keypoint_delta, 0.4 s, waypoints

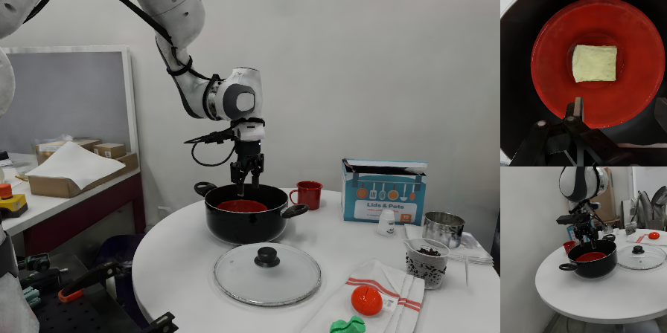R -5 320 909, 0 100 3, 57 -3 82, 71. Camera 440, 0 26 96, 100 0 0

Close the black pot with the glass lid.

R530477329496498489501503496
